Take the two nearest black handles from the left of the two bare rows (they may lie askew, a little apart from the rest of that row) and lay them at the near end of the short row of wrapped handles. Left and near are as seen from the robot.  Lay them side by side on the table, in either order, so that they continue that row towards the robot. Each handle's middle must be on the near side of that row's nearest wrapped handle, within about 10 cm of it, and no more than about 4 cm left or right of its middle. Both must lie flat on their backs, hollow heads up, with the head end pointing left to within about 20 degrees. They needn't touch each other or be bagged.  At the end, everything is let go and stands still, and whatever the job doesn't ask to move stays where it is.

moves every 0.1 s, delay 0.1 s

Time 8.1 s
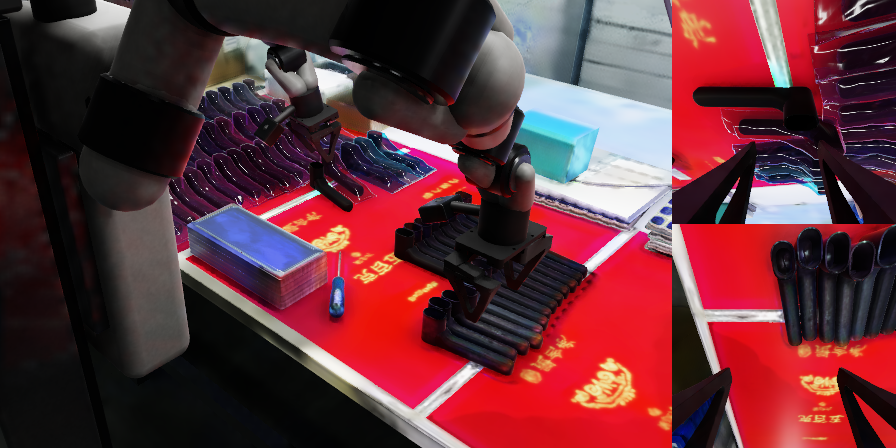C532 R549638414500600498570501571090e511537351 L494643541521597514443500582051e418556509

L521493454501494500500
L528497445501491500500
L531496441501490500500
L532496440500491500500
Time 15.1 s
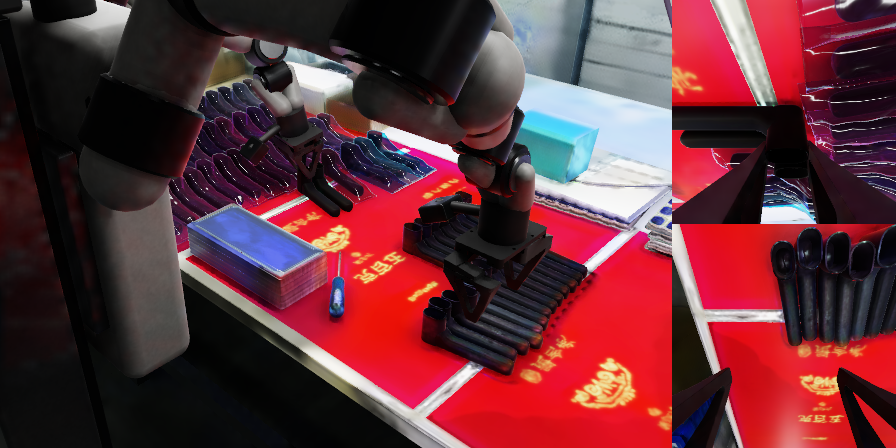C532 R549638414500600498570501571090e511537351 L487656541520597514444500583031e414558510

L502501501
hold
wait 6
L500501499500500500522
L500501499500500500522
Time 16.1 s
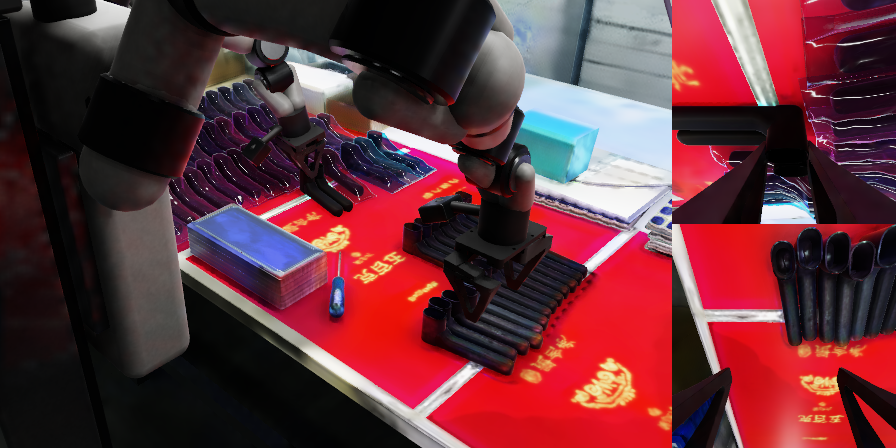C532 R549638414500600498570501571090e511537351 L488656541521597514444500583032e414559510

L500494499500500500520
L500484500
L498468498
L493459498
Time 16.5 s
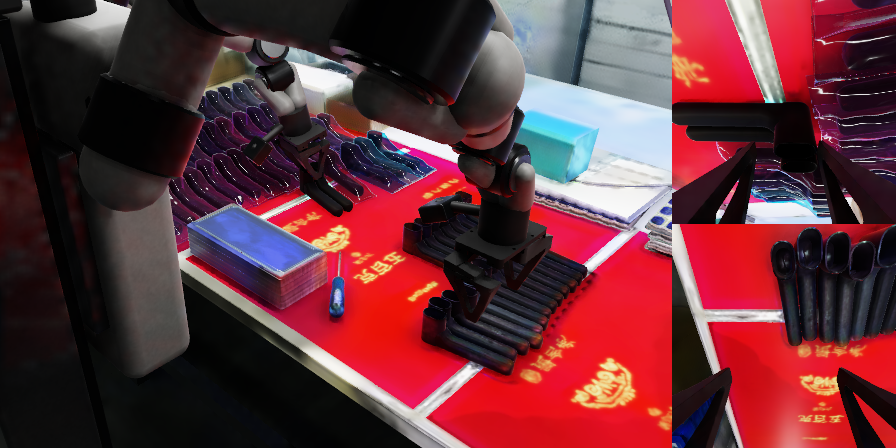C532 R549638414500600498570501571090e511537351 L489652539522597513444502583051e413556509

L487461497
L484467494
L486478493
L489485496
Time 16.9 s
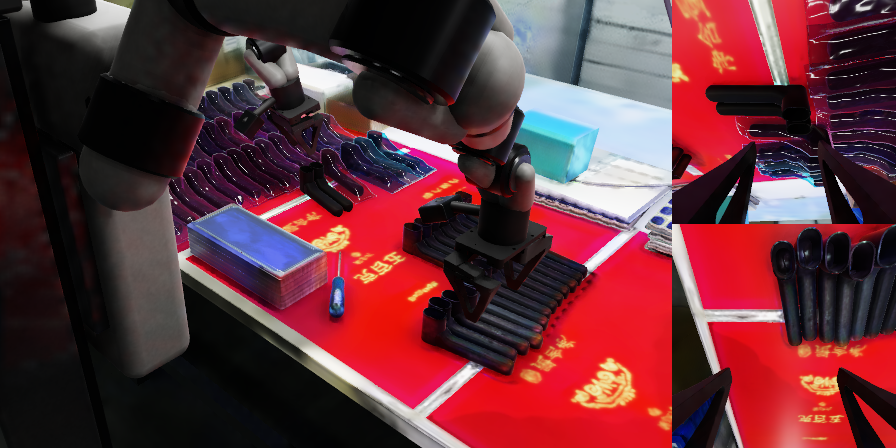C532 R549638414500600498570501571090e511537351 L485639536522597513444501583051e407548509

L493492500
L496496500
L497498501
L497498501
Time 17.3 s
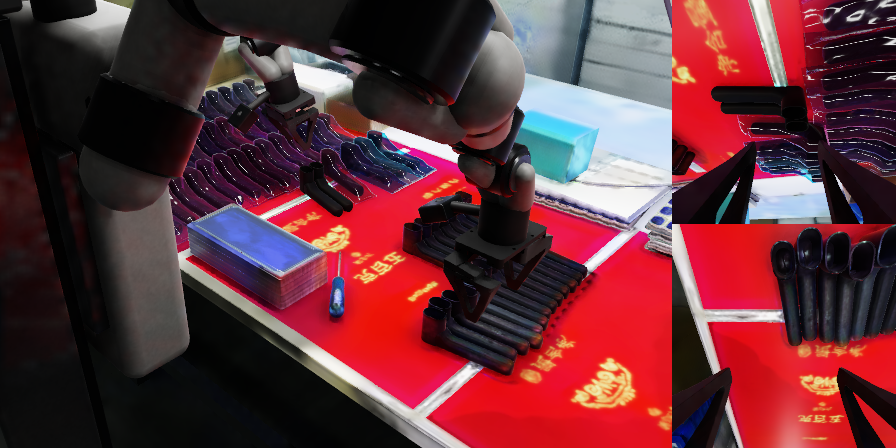C532 R549638414500600498570501571090e511537351 L483638536522597514444501583051e405546508

L497499501
L498498500
L498499500
hold
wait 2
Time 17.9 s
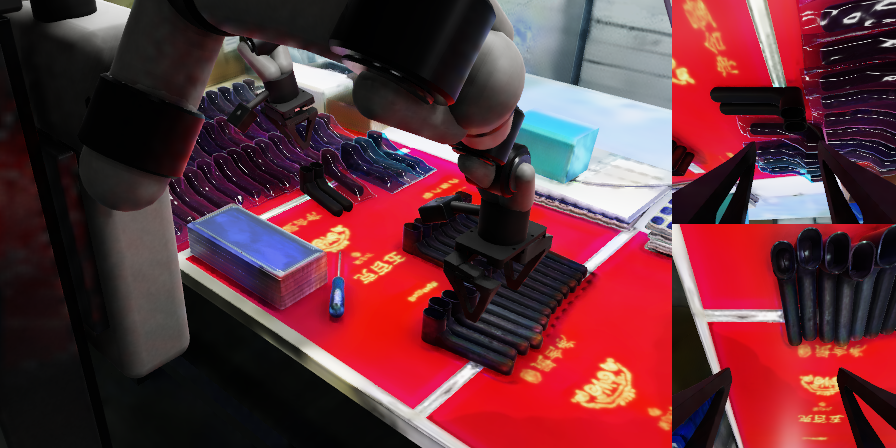C532 R549638414500600498570501571090e511537351 L483638536522597514444500583051e405546508

hold
hold
hold
hold
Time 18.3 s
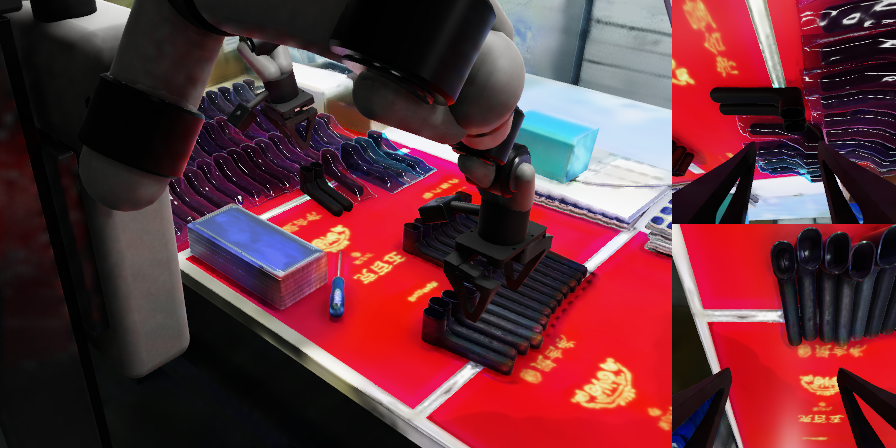C532 R549638414500600498570501571090e511537351 L483638536521597514444500583051e405546508

hold
hold
hold
hold
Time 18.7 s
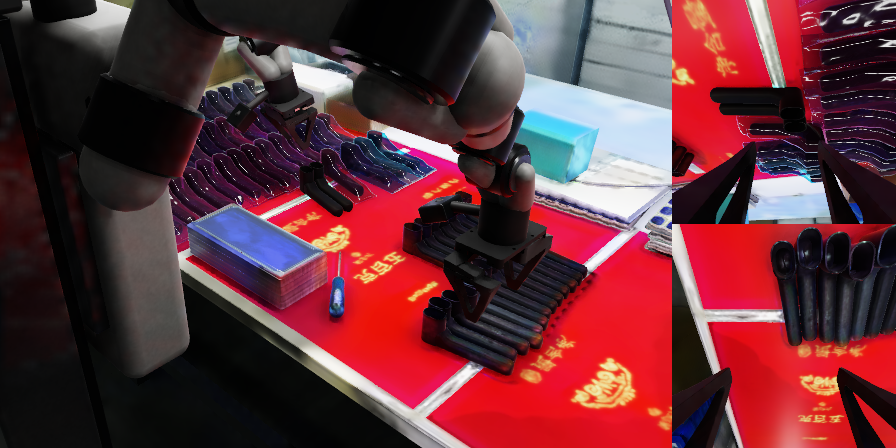C532 R549638414500600498570501571090e511537351 L483638536521597514444500583051e405546508

hold
hold
hold
hold
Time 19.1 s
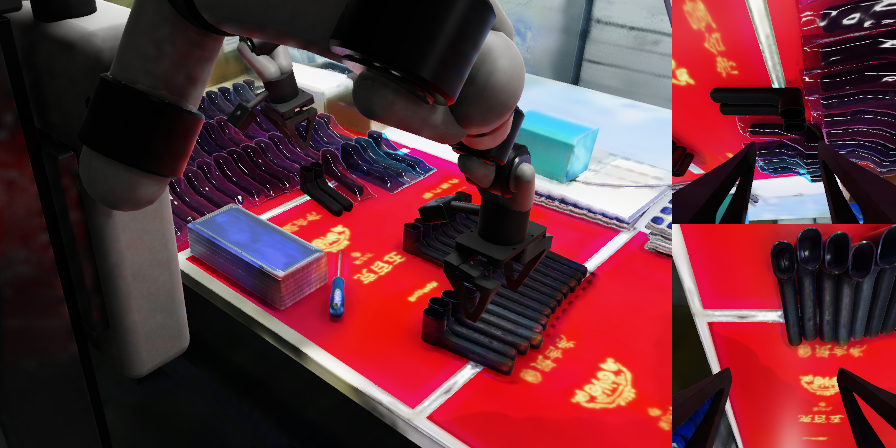C532 R549638414500600498570501571090e511537351 L483638536521597514444500583051e405546508

done
